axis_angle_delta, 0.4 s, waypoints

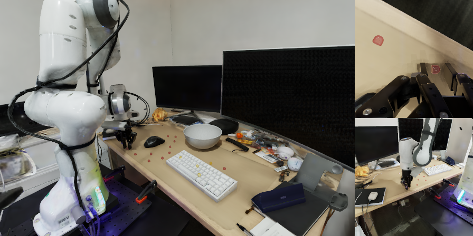R 343 205 19, 0 -1 -100, -26 97 -1, 31. Camera -217 -560 503, 76 56 -34, 58 -81 -4

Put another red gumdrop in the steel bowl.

position: -0.1 0.2 -0.5; rotation: 0.99 -0.15 0.03 0.4; gripper: 0.0
